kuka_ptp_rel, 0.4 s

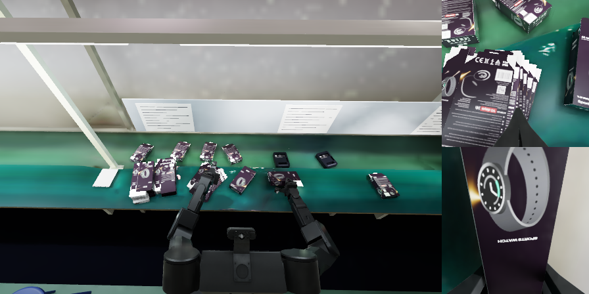R joints -24 37 31 -66 42 5 8, 579 -384 65, 94 -2 -33, 33 -1 94, 41. L joints 33 -12 -25 81 23 3 -64, 580 111 135, 63 -24 -74, -36 -93 0, 0. Camera -100 66 1247, 64 0 -77, 1 -100 0

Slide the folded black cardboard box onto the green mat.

R: PTP_REL {A1 0.00, A2 -0.24, A3 0.12, A4 0.60, A5 0.15, A6 -0.51, A7 -0.28}
R: GRIP(38.8)
L: PTP_REL {A1 1.63, A2 0.89, A3 -0.35, A4 -7.45, A5 0.09, A6 -2.27, A7 5.23}
